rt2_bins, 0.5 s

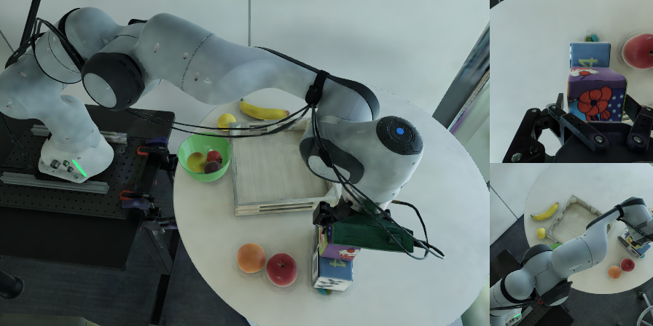R 738 -248 144, 0 0 -100, -100 2 0, 88. Camera 558 -606 872, -7 58 -81, 99 11 0

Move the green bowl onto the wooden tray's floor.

0 88 159 153 128 125 108 150
